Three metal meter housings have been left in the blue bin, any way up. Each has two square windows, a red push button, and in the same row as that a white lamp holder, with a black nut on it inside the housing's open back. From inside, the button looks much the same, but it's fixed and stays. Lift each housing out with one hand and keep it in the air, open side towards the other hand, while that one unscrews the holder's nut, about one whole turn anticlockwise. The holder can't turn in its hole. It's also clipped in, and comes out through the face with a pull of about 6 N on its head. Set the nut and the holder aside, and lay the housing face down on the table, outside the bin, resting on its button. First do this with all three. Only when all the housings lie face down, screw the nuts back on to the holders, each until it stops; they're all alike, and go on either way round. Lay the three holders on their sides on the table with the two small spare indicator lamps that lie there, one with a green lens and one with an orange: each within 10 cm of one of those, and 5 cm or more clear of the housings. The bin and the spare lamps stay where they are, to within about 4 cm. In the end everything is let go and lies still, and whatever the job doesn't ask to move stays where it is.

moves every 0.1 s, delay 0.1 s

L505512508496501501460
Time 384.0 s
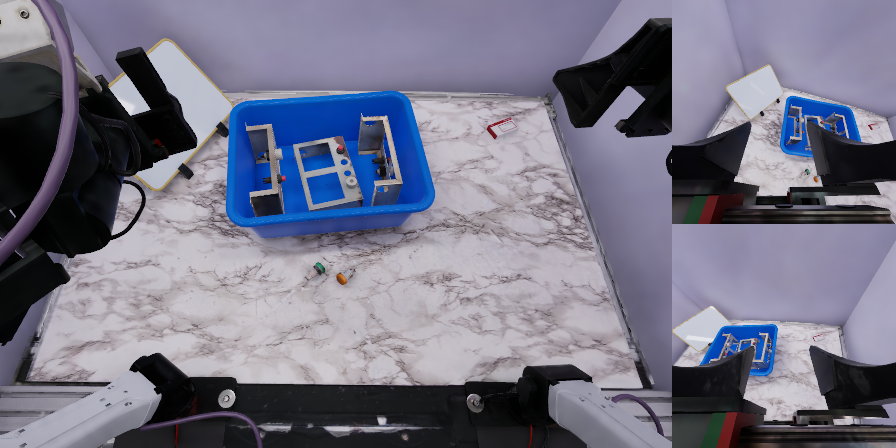C562 R573565335480510598598511518091 L442575328478515596596485524090

L510524517492503502460
L510523516492503501460
L512529520490503501482
L514530521490504501486
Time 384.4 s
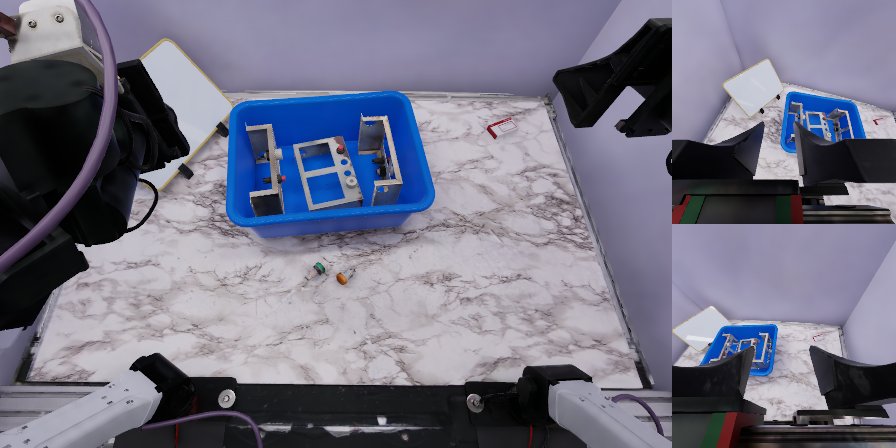C562 R573565335480510598598511518091 L445582333480523595597491523039

L515533523489505500495
L512525518491504499500
L513525519491503498500
L514527520490503498500
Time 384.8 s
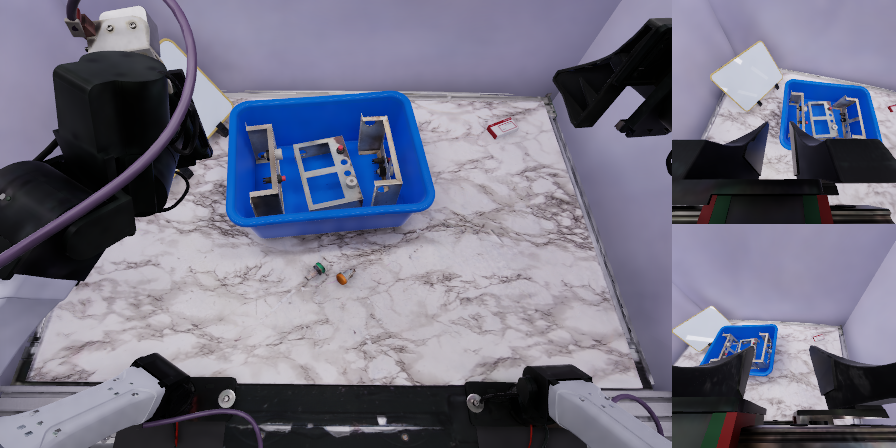C562 R573565335480510598598511518091 L450592339482534592598496520035

L515531524489503498500
L511524519491502498500
L512523519491502497500
L513520520492502496500
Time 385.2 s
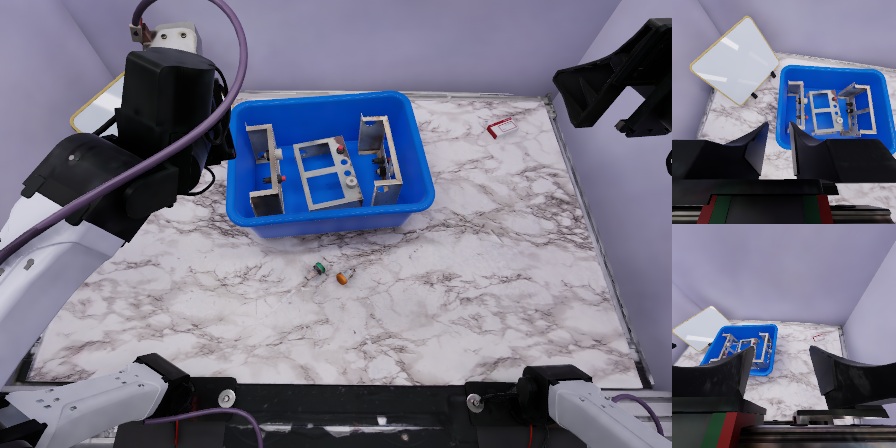C562 R573565335480510598598511518091 L454604345484546587598501517035

L514522524491502496500
L512515521493501496500
L513513521493501496500
L513511522493500495500
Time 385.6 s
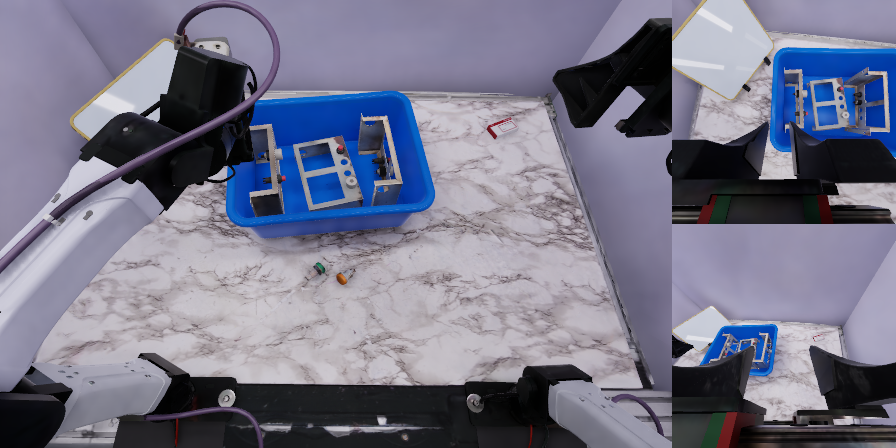C562 R573565335480510598598511518091 L458616351485558580599504515035

L515515527492500495500
L512513522493500496500
L512517521492500496500
L512516521491499495500
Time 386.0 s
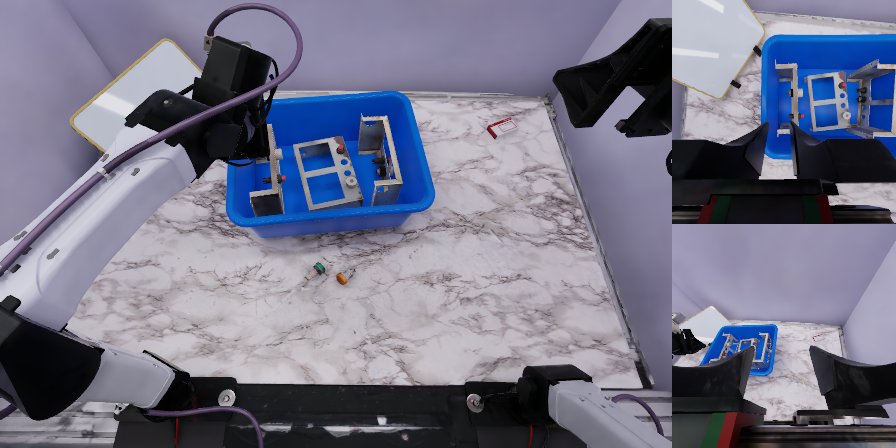C562 R573565335480510598598511518091 L462625357487567573599505513035

L513515525491499495500
L511513522492498495500
L509513517492499496500
L508508514494498496500
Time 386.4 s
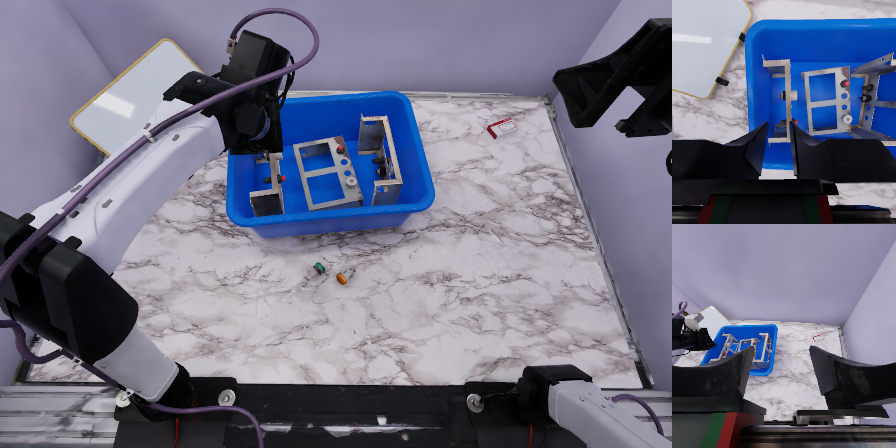C562 R573565335480510598598511518091 L466633363488576564599505513035

L507503514496498496500
L506502513497498496500
L505501511497498497500
L503497509499498497500
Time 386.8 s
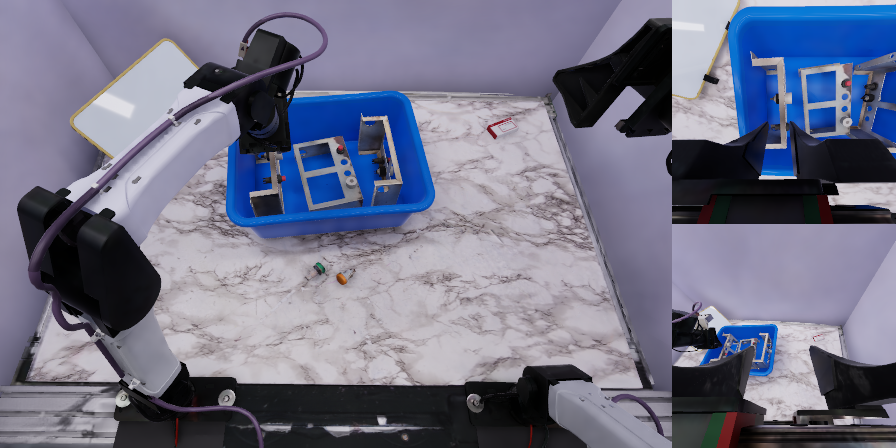C562 R573565335480510598598511518091 L468638366489580559599505513035

L502495508500498497500
L501495508500498497500
L502496509500498497500
L502497511500498498500
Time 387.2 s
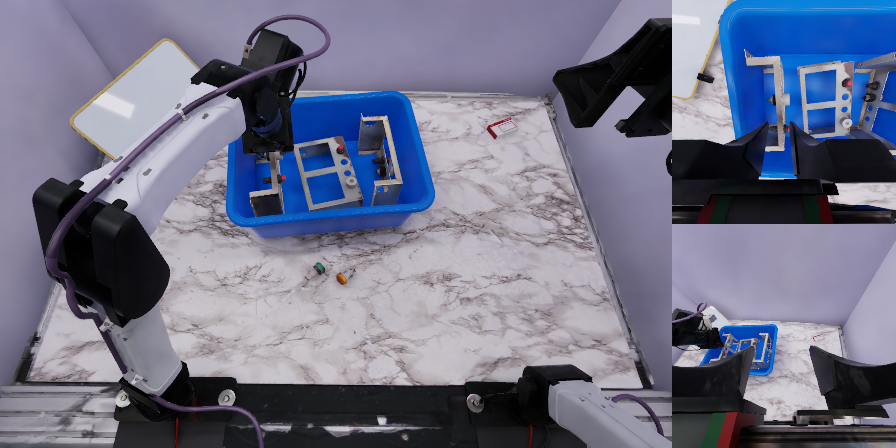C562 R573565335480510598598511518091 L469639367489582557599504513035

L502498510499498498500
L501495508
L500492506501498498500
L499491504502498498500
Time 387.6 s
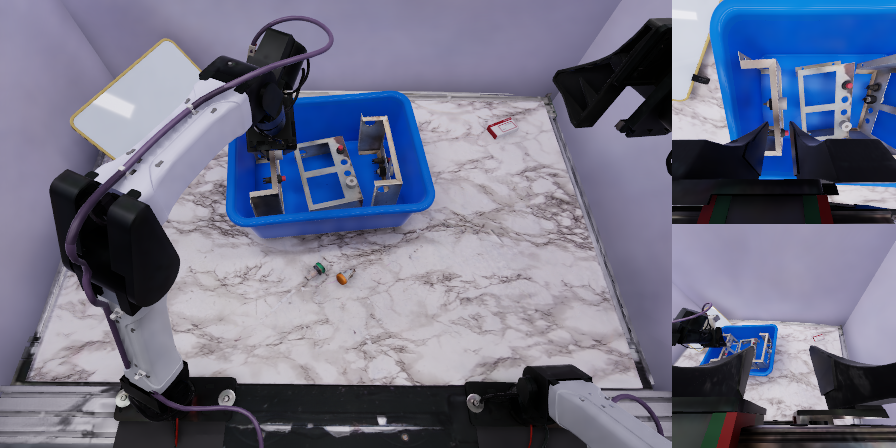C562 R573565335480510598598511518091 L470642368489583554599505512035

L499489505503498498500
L499489505503498498500
L499489505503498498500
L499490505503498498500
L499492504
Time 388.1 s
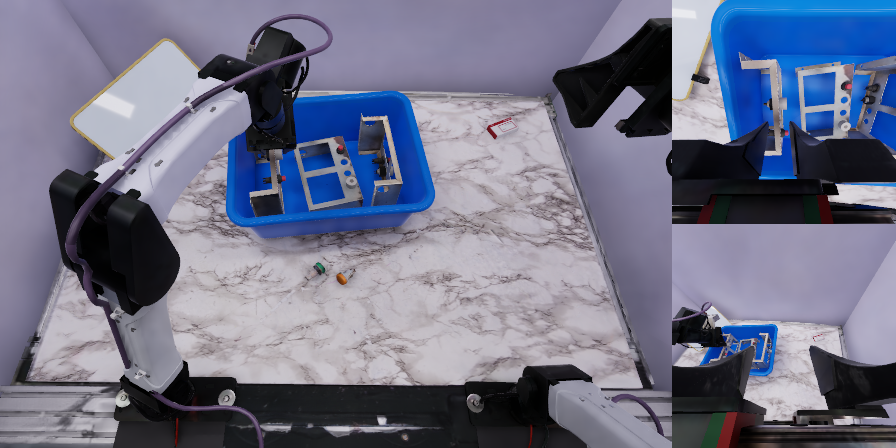C562 R573565335480510598598511518091 L470640369490583555599503514035

L500496501
L500498500
L501498500
hold
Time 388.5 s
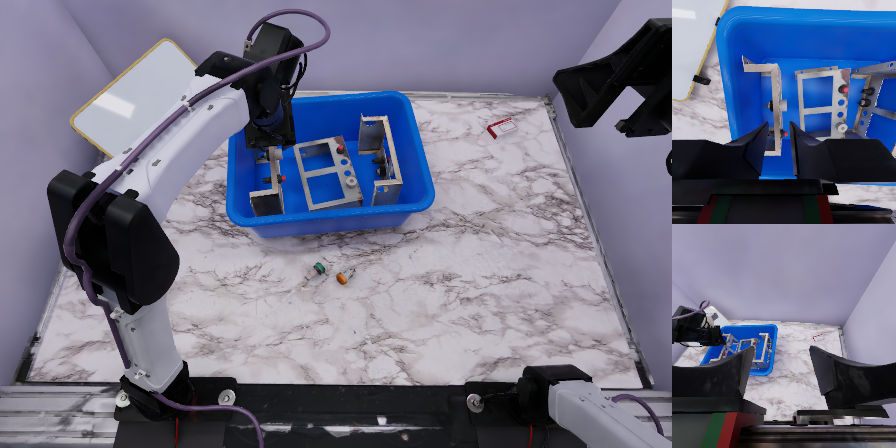C562 R573565335480510598598511518091 L470640370490582556599503515035

L500498500
L500498500
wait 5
L497507496502499499500
L495515493503499497500
L494516492503499497500
L496514497503499497500
L500509505504499498500
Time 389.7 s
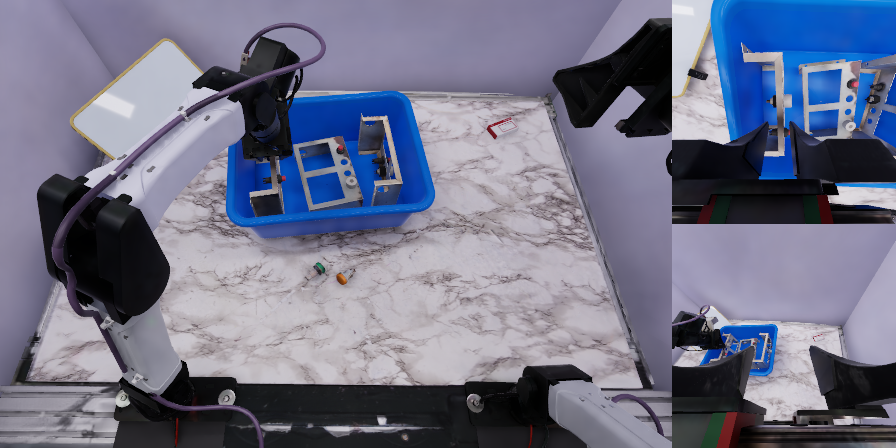C562 R573565335480510598598511518091 L468644366490583555599502515035

L502507505504499498500
L501506502
L500505500
L500504499
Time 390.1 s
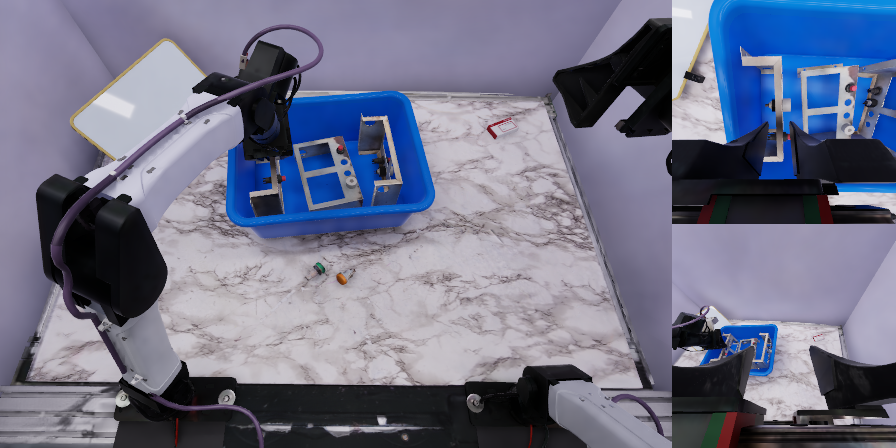C562 R573565335480510598598511518091 L468645368491581557599500515035

L500508499
L499512498
L499514498
L500512500
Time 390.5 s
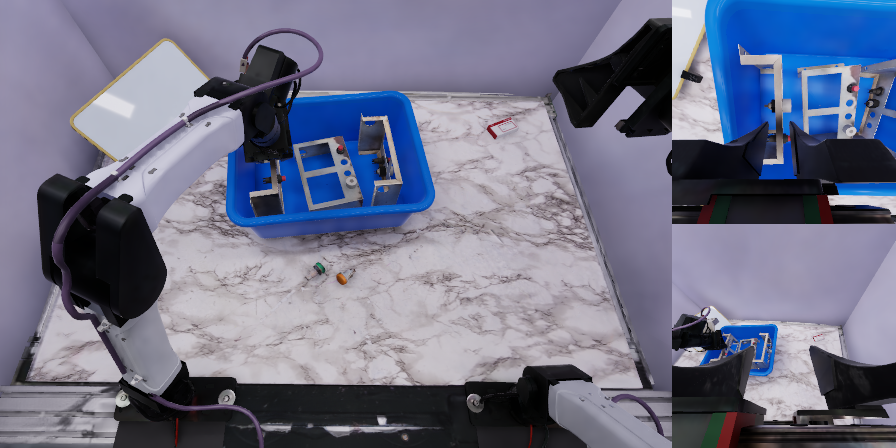C562 R573565335480510598598511518091 L468647367491582557599500516035

L501509501
L501508501
L501509501
L500510500
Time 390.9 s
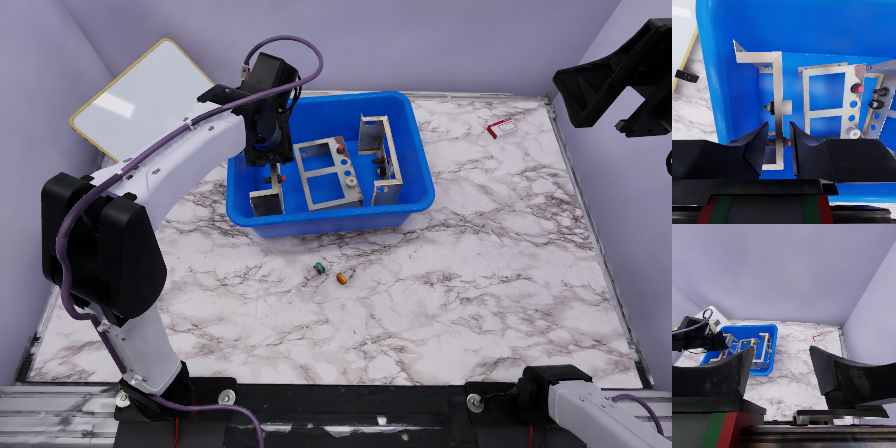C562 R573565335480510598598511518091 L468650368491581557599500516035

L500507500
L500505500
L500503500
L500504499
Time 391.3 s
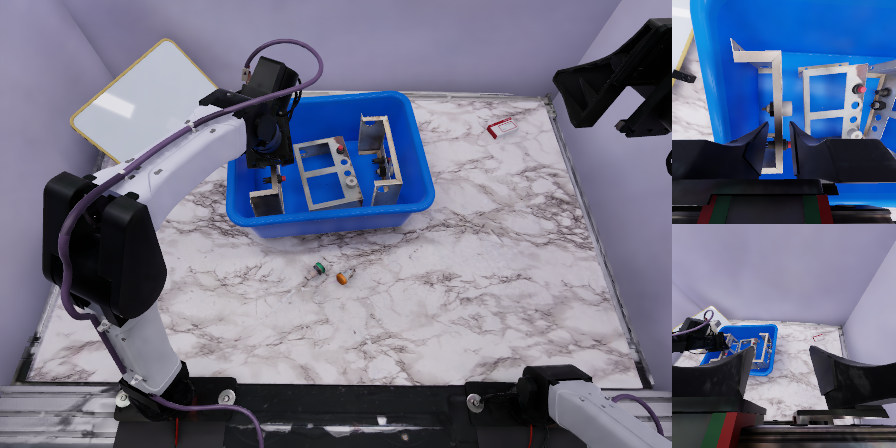C562 R573565335480510598598511518091 L468651368491581558599499516035

L500504499
L500503498
hold
hold
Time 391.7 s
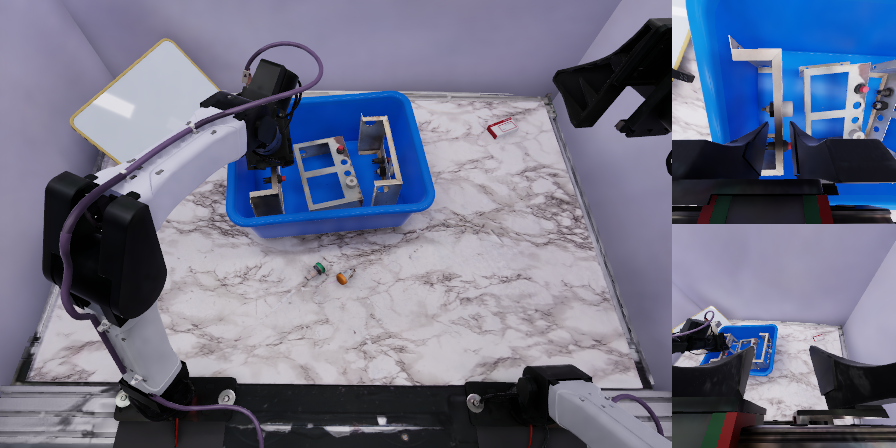C562 R573565335480510598598511518091 L468652368491581558599500516035

hold
hold
hold
R491508500493499508460 L499499500500500500465
R482517500485499516460 L499500500499500500465
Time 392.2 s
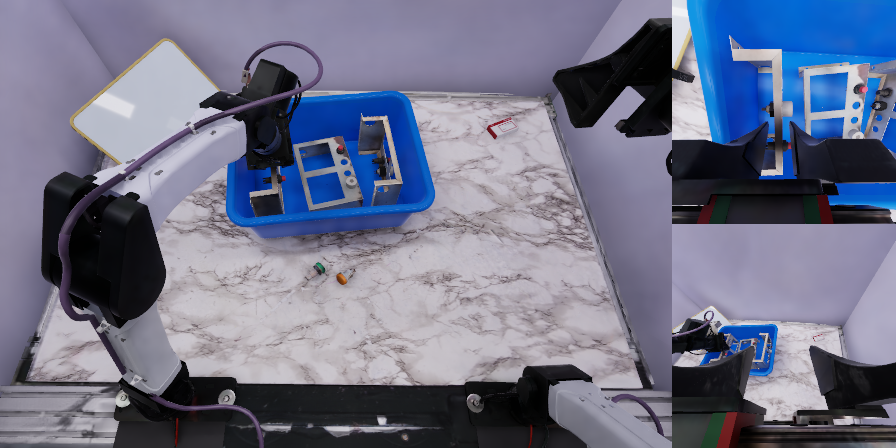C562 R573565335481511598598512518080 L468651368491581558599499516023

R469527501475498526460 L499501500499500501477
R459530499469497533486 L500501500499500501490
R455531500464500536491 L500501500499500501490
R455532498462502536500 L500501500499500501490
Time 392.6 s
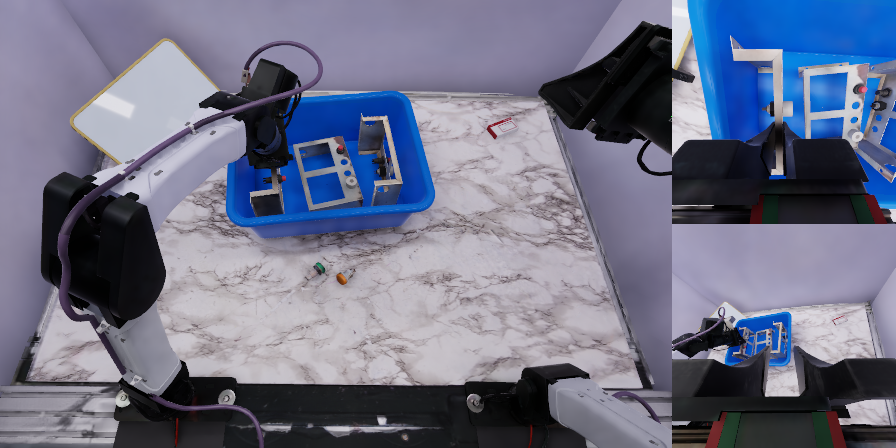C562 R564576338474530592591540513039 L468651368491581558599499516011

R452531495461504535500 L503495500
R452527493462506534500 L506489500
R452527493460509532500 L511480500
R452528494459511530500 L515472501
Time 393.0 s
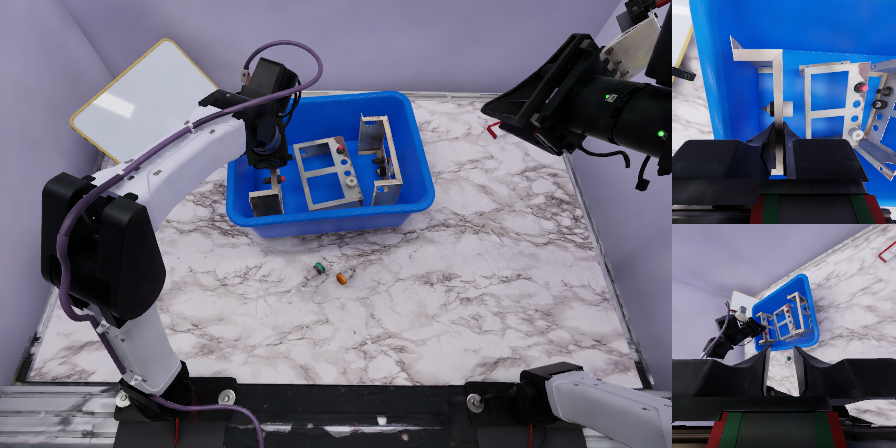C562 R551589340464553577573567488039 L468649367491582556599500516011

R452528495458513528500 L515460502
R452528495457515525500 L512453500502500501490
R452527495457517521500 L505447499502500501490
R452527495458517518500 L500444498502500502490
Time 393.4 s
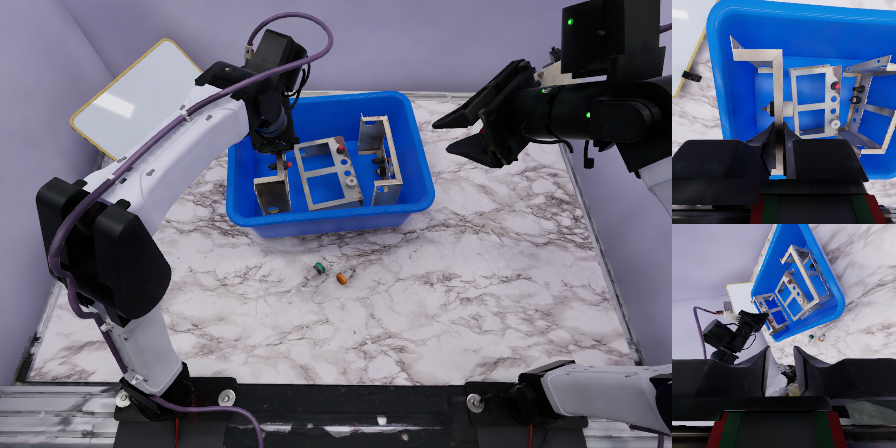C562 R538601341458571556553570451039 L473634367493580560599497515011

R458524493462516514500 L498443497502500502490
R464521492466514511500 L498444497502500502490
R473512492473512508500 L502444494504500501490
R478506492479510506500 L506443490507501499490
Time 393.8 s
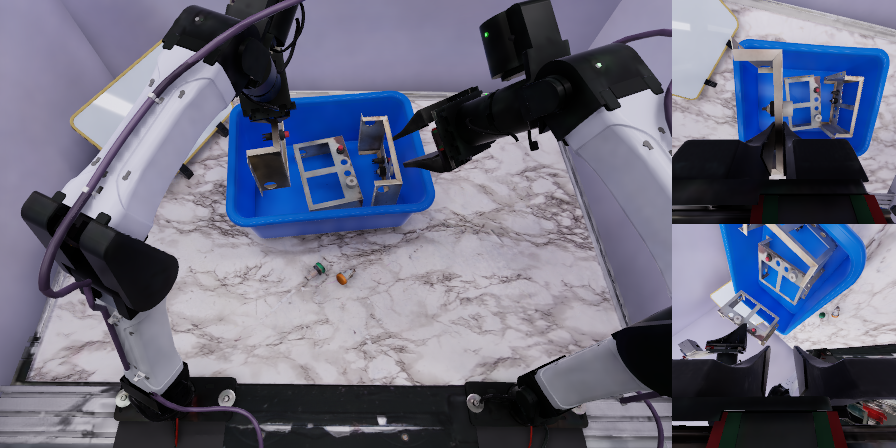C562 R527611342456582536537553424039 L473613368495576565599493515011

R485500491486507505500 L514445479510501497490
R490496491492504503500 L521447470513501495490
R493494492495501502500 L534453465522500487490
R495494493497500502500 L542448461532499478490
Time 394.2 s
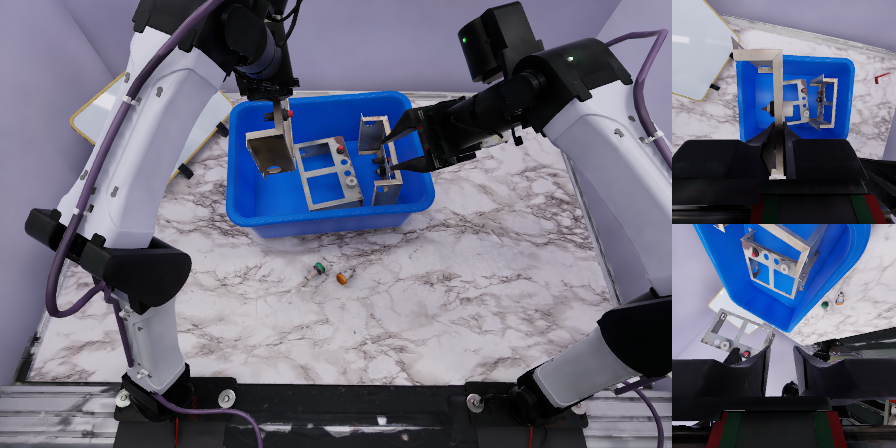C562 R525613342455584531530546417039 L479601361500570571599489511011

R495494493 L544456454537498470490
R495495494 L547455459541497463490
R495495494 L544479470536496462490
R496496496 L540506477528496466490
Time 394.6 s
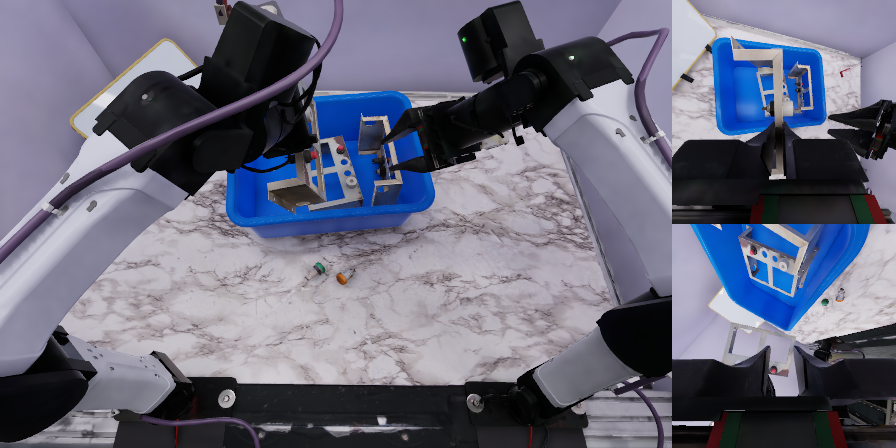C562 R524611341454584530529546416039 L489598338517550585594466501011

R498499498 L532522488520495472490
L527524493516495476490
L522507499515495478490
L518493501515496479490
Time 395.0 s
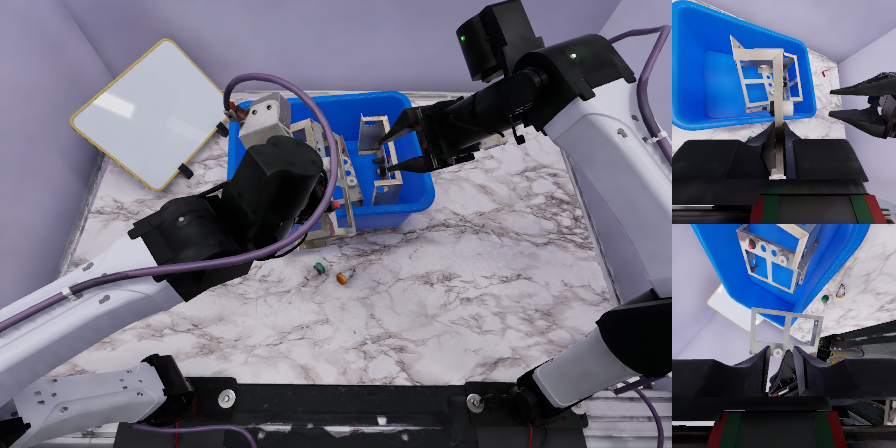C562 R523611340453584529530545416039 L495617330522542588589454499011

L513478505514496482490
L510472507512496485490
L508473508509497488490
L506477507508497490490
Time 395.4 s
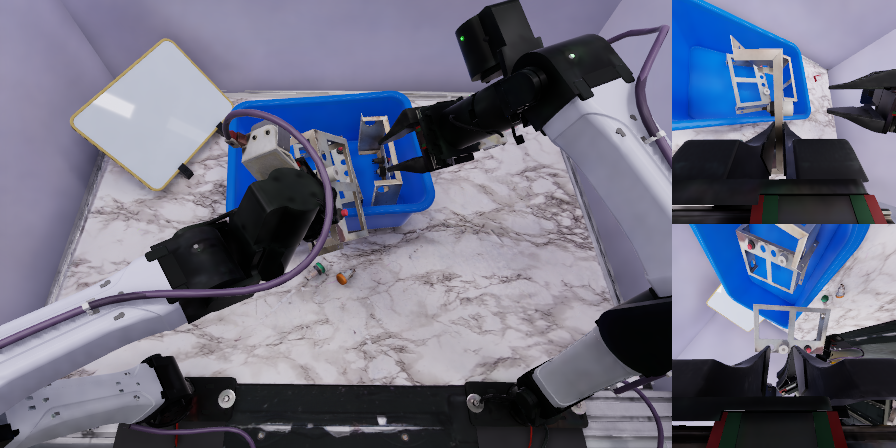C562 R523611340454584528530545416039 L497616330524534591585447498011

L506481505506498492490
L506482505506498492490
L505484504505499493490
L505486503504500494490
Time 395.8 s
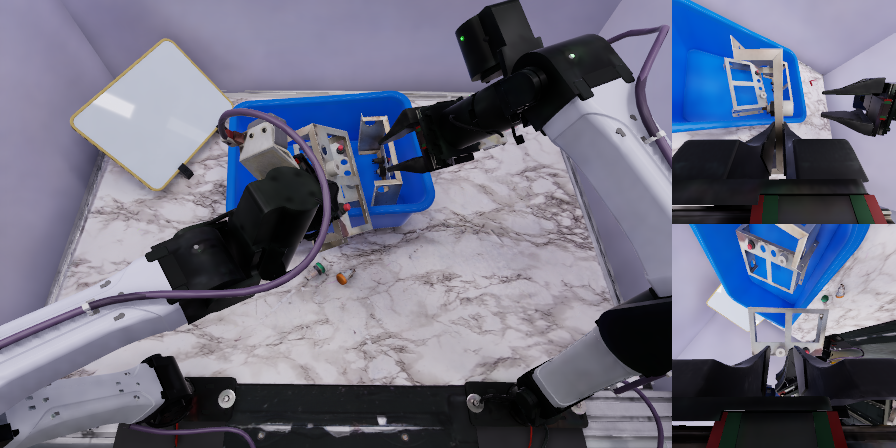C562 R523611340454584528530545416039 L498614331524531592582443498011

L503490502503500496490
L502494501
L501497500
hold
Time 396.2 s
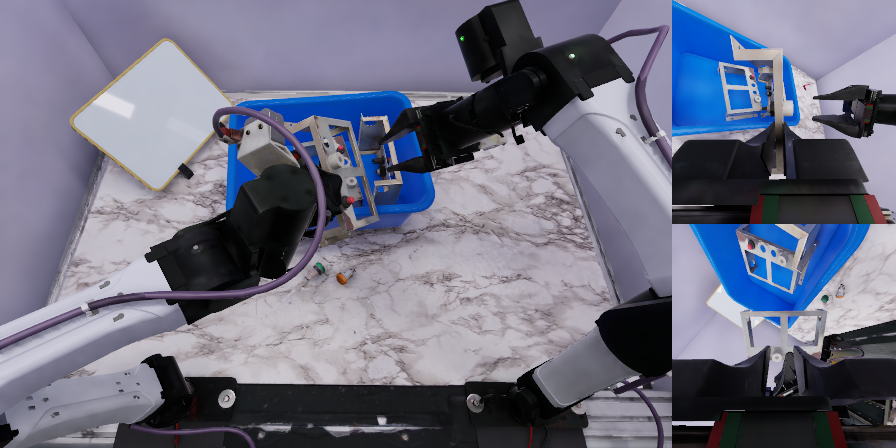C562 R523611340454584528530545416039 L499611331525527593580440496011

hold
hold
R490510501500499502500
R482517501499497504500
R476524501499497506500
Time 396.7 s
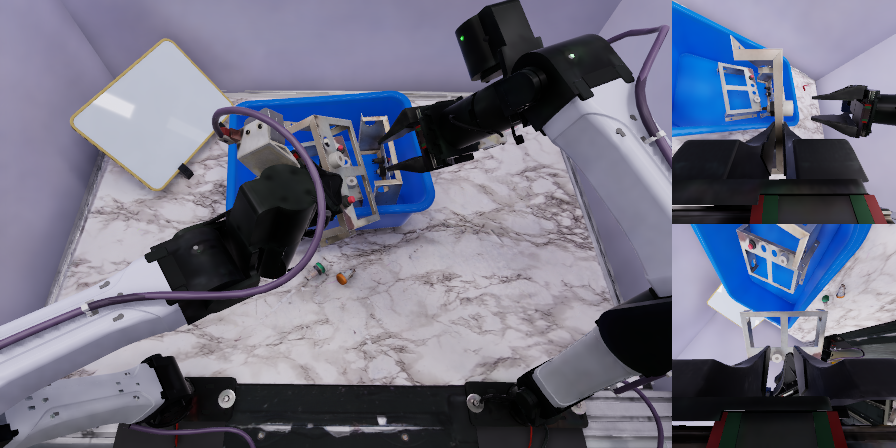C562 R522612340453583529530546416039 L499611331525527593580440496011

R478522499498497505500
R482516501499499504500
R485510502500500503500
R489508501
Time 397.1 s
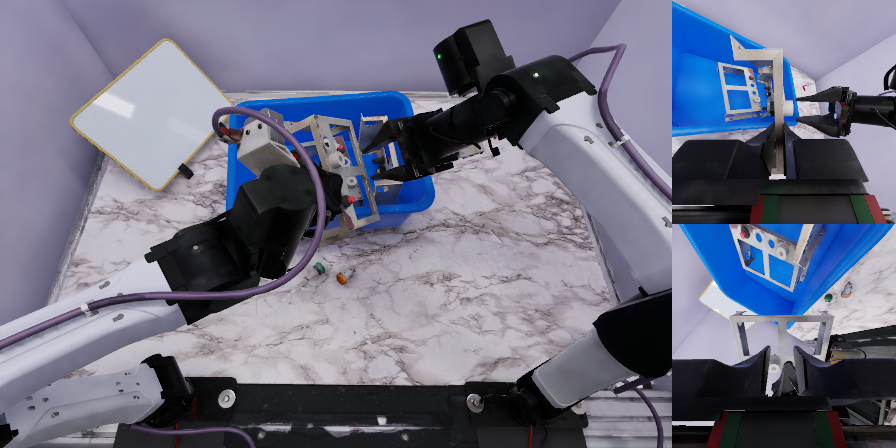C562 R517617341449582527530547417039 L499611331525527593580440496011

R493509499
R497508499
R498508499
R495511498
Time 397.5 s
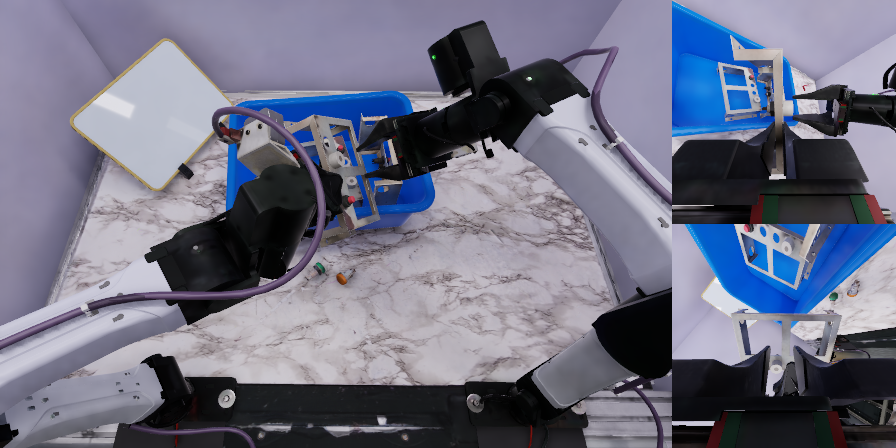C562 R515617341448581528530548417039 L499611331525527593580440496011

R492513498
R490514498
R490513499
R493511500
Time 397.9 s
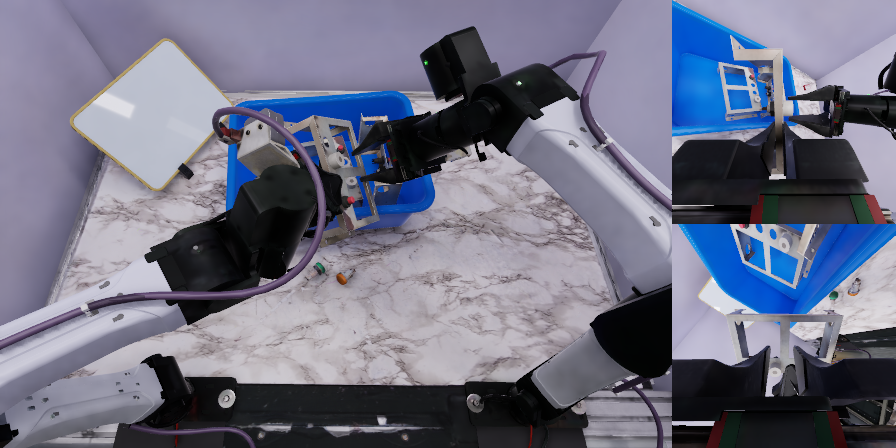C562 R513619340448581527530547417039 L498611331524527593580441496011

R494511501
R493511501
R493511501
R495510500
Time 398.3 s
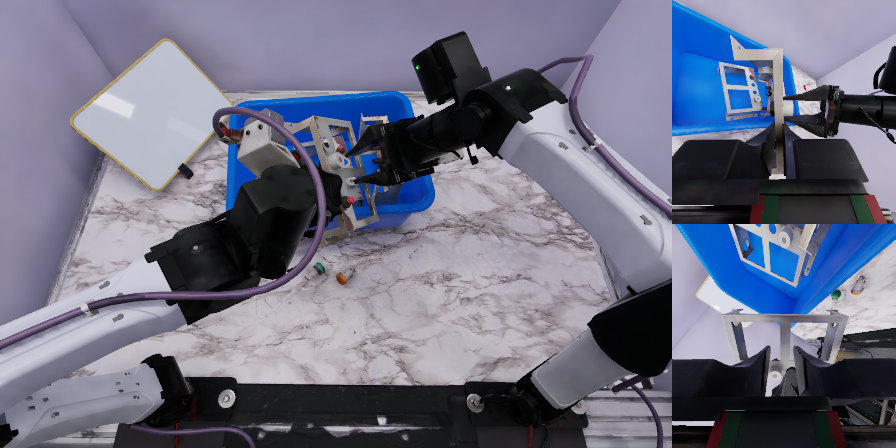C562 R510620340447580526530547417039 L498611331524528593580441496011

R499508501
R501507501
R502507501
R502507501
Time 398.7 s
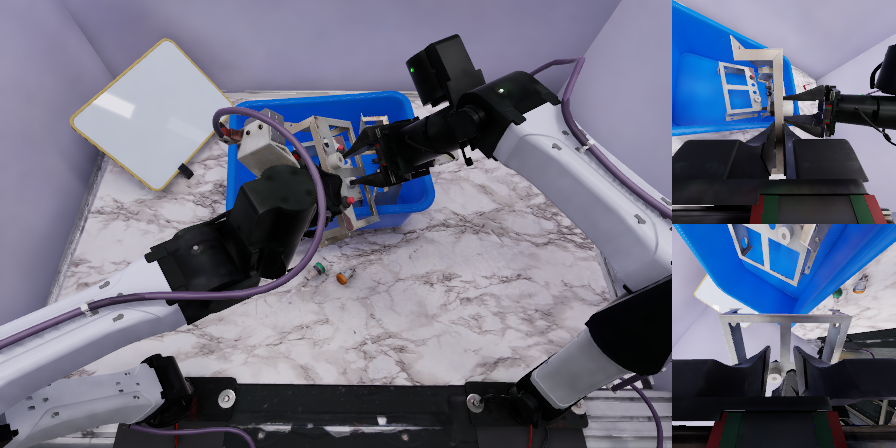C562 R510621340447580526530547417039 L498612331525528593580441496011

R502506501
R501503501
hold
hold
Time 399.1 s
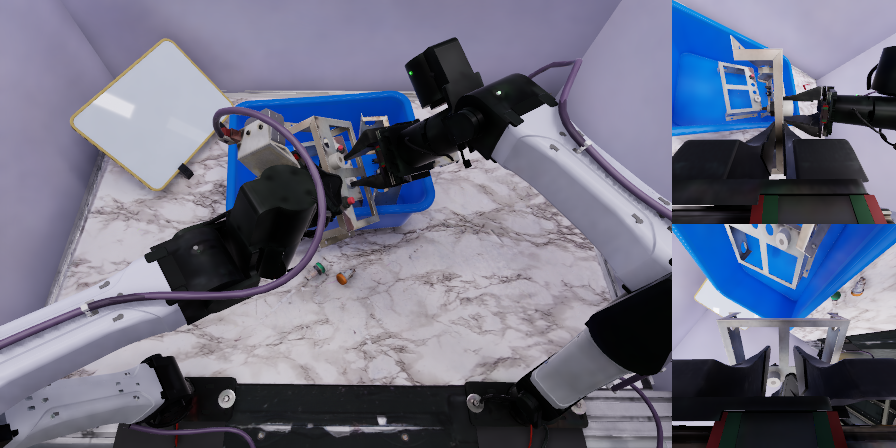C562 R510622341448581527530546416039 L499612331525528593580441496011

R500501500500500500461
R500501499499499500461
R500501499499499500475
R500500500500499501486
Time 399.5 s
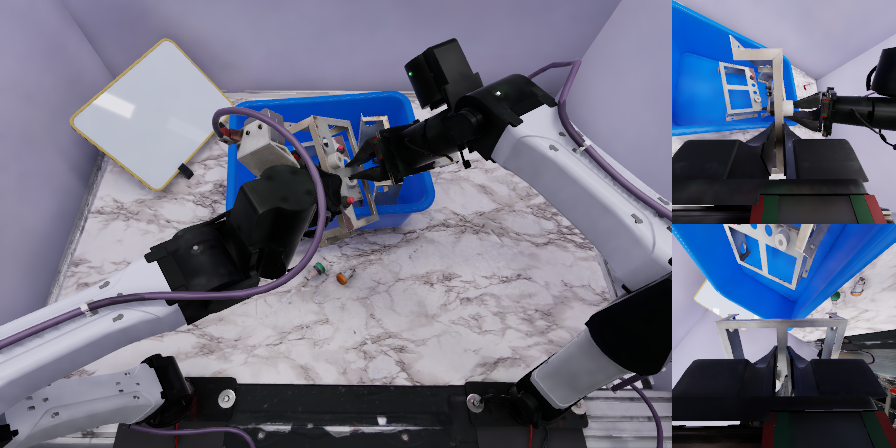C562 R510622340448581526530546416015 L498612331524528593580441497011

R500499500500499501486
R500499500500500500486
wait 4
L501500500500500500524
L501500500500500500524
L501500500500500500522
R499495499 L499503501
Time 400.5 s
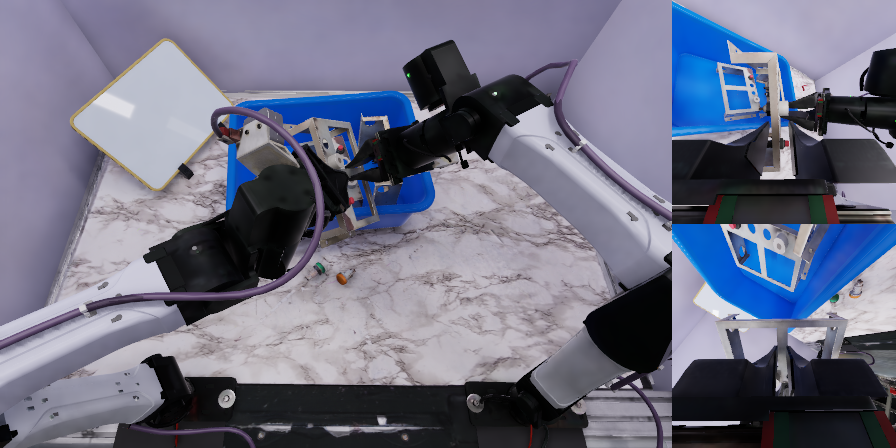C562 R510625341450583525530544415015 L499610331525526593579439495034

R499492499502499502490 L499506501
R499492499502499503490 L499506501
R499492499502499503490 L499506501
R499492499502499502490 L499506501
R499492499 L499506501
R499492499 L497503498
R499492499 L496500496
R499492499 L488487486501504506500
R499493499 L480474476503508511500
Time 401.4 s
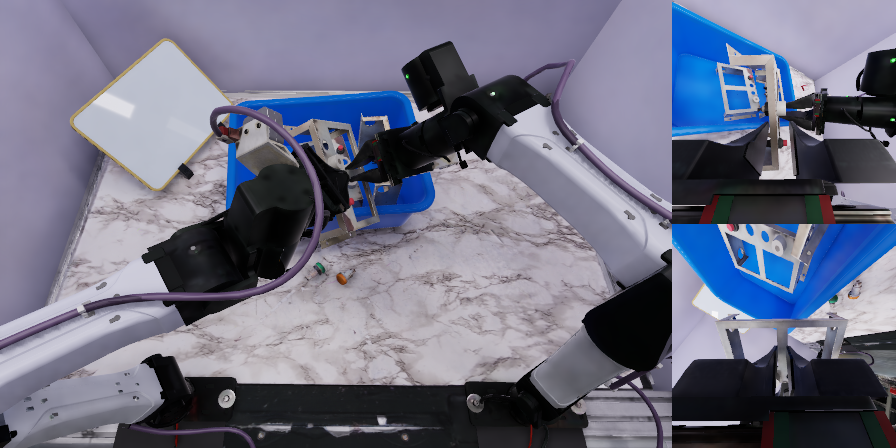C562 R510624341450583525530544416015 L498610331525527593580440496034

R499495500 L484475475510522525500
R499498501 L491482478516534538500
R498496502503499508490 L499498486521540547500
R497492502506498515490 L503511492523542552500
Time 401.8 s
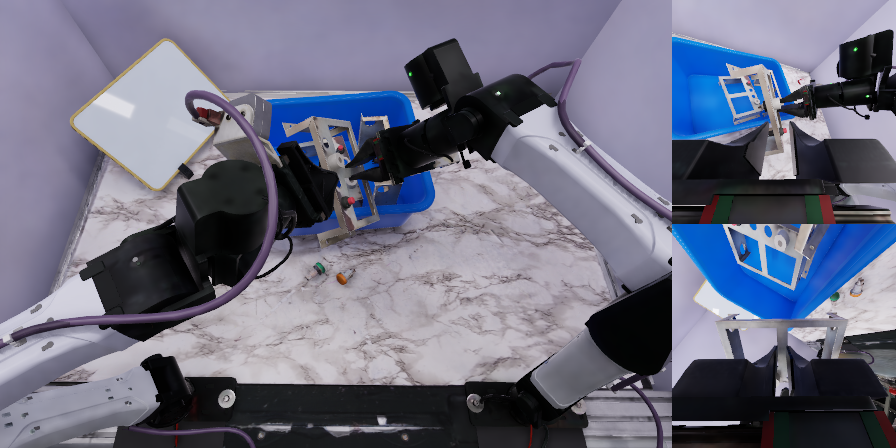C562 R510622340448581526530546417015 L495600324541522588586460470034

R499487499509496524490 L504511494527542550500
R499481499512495530490 L504507492532542546500
R500477500514493534490 L504504491537542542500
R499476499516492535490 L504503490540542539500
